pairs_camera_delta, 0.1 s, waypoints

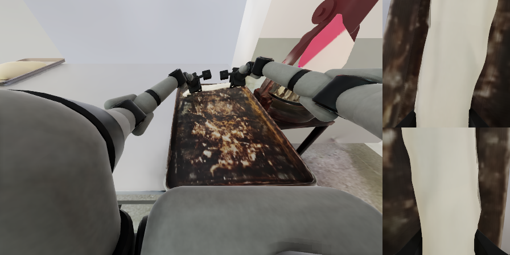R 246 -262 698, -15 16 98, -3 -99 16, 28. L 52 -243 705, 50 5 86, 21 96 -18, 30. Base. Camera 422, 0 -70 -72

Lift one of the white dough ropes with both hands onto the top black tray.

R: position x=+0 y=+4 z=+7 rotation rx=+0.0 ry=-0.1 rz=+0.0 grip=-2 | L: position x=+1 y=+3 z=+7 rotation rx=+0.3 ry=+0.1 rz=-0.1 grip=-2 | base forward=+0 left=+0 turn_left=+0.0
